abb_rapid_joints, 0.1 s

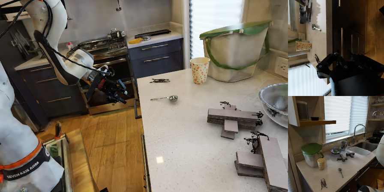R joints 1 16 42 -142 -78 117 46, 425 181 -34, 54 -55 -64, -61 27 -75, 37. Camera 241 -516 369, 33 80 -49, 87 -46 -17
MoveAbsJ [1.4,15.6,42.2,-142.1,-78.2,116.7,45.9], vmax, fine, tool0;
g_MoveTo 37.5;

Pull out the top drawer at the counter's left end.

MoveAbsJ [2.6,18.3,41.3,-140.3,-80.1,113.9,46.8], vmax, fine, tool0;
